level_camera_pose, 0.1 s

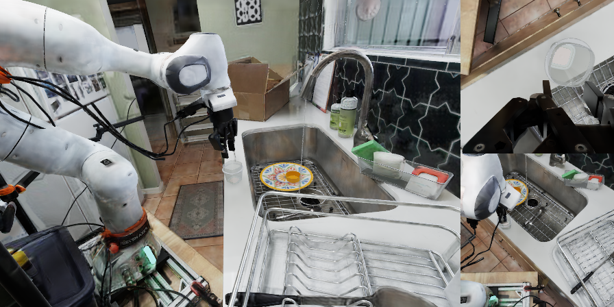R -45 319 664, 5 100 8, 49 -10 87, 41. Camera 697, -5 44 90, 99 12 0
R489580416505600508549490587041

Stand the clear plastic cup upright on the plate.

R485585415506599509550489586041
